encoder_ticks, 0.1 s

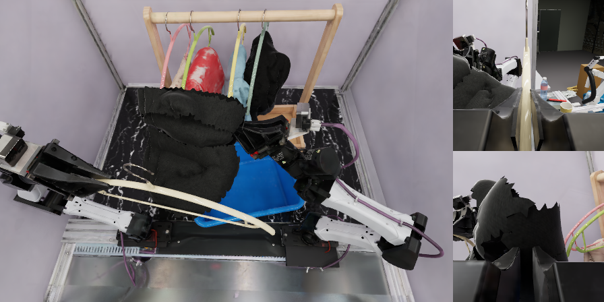R joints 58 51 52 35 -4 24, 137 -23 517, 36 73 59, 93 -22 -29, 10. L joints -102 24 82 -32 0 -1, -20 217 557, -19 -88 44, -98 21 0, 11. Camera -194 -18 972, 50 3 -87, 3 -100 -1
2712,2630,2634,2450,2005,2327,10,883,2324,2985,1684,2049,2041,11

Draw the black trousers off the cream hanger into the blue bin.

2690,2608,2641,2433,2033,2372,0,869,2325,2982,1671,2052,2042,0
